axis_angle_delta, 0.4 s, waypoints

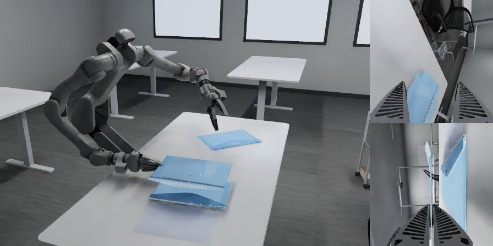R 367 -323 81, 100 7 0, 0 1 -100, 5. L 586 -39 238, 54 -62 -56, 44 -36 82, 118. Camera 982 -1666 838, -32 88 -34, 94 34 0

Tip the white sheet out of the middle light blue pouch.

right position: 0.1 0.2 0.0; rotation: -0.87 -0.25 0.42 0.8; gripper: 0.0
left position: -0.4 1.3 -0.4; rotation: 0.13 0.89 -0.45 0.2; gripper: 12.0
